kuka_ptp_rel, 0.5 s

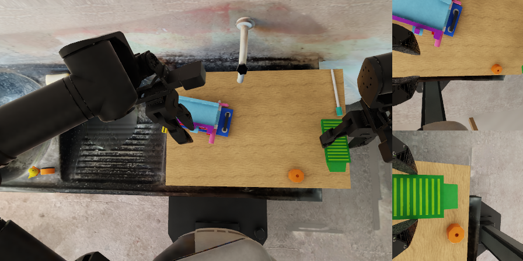R joints 49 -157 -1 -80 37 -68 -19, 321 -373 113, -39 9 -92, -1 99 10, 75. L joints 50 146 56 -102 83 48 -64, 348 68 244, -43 -39 -81, -88 1 47, 36. Camera 281 -5 890, 12 9 -99, 1 -100 -9

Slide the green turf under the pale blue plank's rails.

R: PTP_REL {A1 -12.34, A2 4.32, A3 5.83, A4 -16.82, A5 -22.48, A6 14.76, A7 6.56}
R: GRIP(33.9)
L: GRIP(36.1)
